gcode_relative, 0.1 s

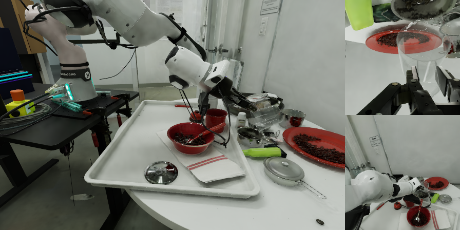R 772 -56 144, 86 12 -50, -14 99 1, 26. Camera 636 -673 362, -22 89 -41, 97 25 0

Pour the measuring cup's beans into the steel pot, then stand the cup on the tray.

G91 G1 X-0.2 Y0.3 Z5.3 A0.0 B0.2 C0.0 S0.0
